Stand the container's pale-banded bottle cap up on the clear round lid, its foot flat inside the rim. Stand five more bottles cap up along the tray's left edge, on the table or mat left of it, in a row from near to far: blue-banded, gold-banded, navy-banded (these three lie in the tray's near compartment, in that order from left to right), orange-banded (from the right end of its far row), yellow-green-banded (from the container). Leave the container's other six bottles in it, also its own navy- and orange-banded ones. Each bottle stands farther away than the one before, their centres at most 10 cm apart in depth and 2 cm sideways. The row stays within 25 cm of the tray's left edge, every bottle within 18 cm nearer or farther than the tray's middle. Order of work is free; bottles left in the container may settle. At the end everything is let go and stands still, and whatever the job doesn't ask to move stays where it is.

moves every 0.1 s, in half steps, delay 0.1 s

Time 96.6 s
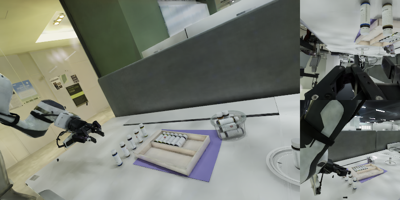C513 R416558401573549452554501584039e377459335

hold
hold
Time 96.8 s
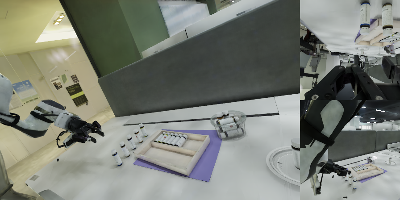C513 R416558401573549452554501584039e377459335

done
